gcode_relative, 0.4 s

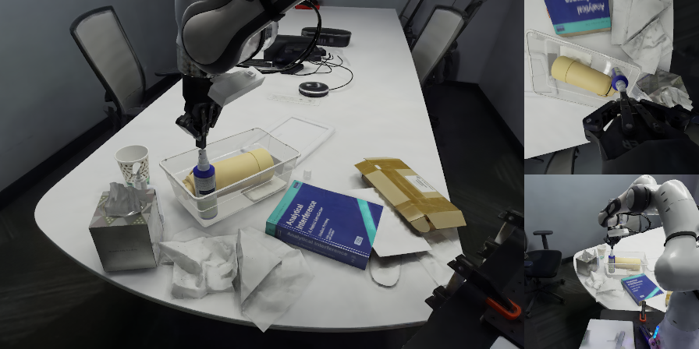R 728 255 212, 9 3 -100, -33 94 -1, 0. Camera 140 573 597, 62 -53 -58, -63 -77 3

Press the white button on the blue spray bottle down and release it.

G91 G1 X0.1 Y0.0 Z-12.8 A0.0 B0.0 C0.0 S0.1
